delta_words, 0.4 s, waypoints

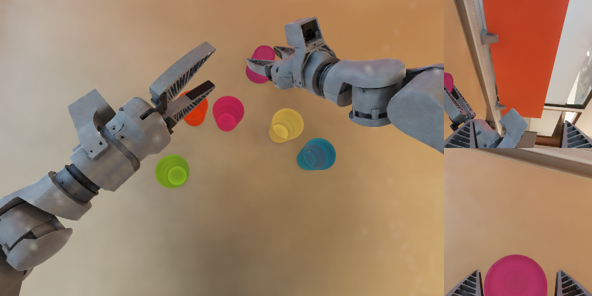R 130 561 375, -32 71 63, 89 0 46, 72. L -13 369 217, 68 7 73, 0 -99 10, 85. Camera 626, 4 97 23, 100 -4 0

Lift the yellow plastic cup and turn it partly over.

R right 5 up 24 near 14 tipaway 0 open 1 L right 0 tipaway 0 close 1
